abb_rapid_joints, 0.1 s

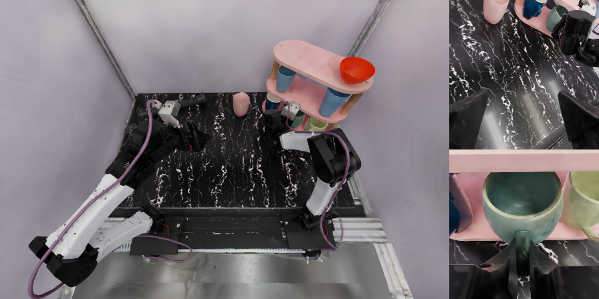R joints 21 105 54 20 59 27, 443 -282 114, 72 -65 -26, -67 -74 1, 12. L joints -34 50 55 -22 3 -24, 246 115 311, 76 -57 -29, -44 -80 41, 87. Camera -136 21 855, 51 0 -86, -2 -100 -2
T_ROB_R: MoveAbsJ [21.1,105.0,53.6,19.8,59.5,27.1], vmax, fine, tool0;
T_ROB_R: g_MoveTo 12.1;
T_ROB_L: MoveAbsJ [-33.8,50.0,55.0,-22.5,2.6,-24.4], vmax, fine, tool0;
T_ROB_L: g_MoveTo 87.4;

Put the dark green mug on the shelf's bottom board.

T_ROB_R: MoveAbsJ [19.0,107.8,55.7,26.4,55.7,22.2], vmax, fine, tool0;
T_ROB_R: g_MoveTo 0.0;
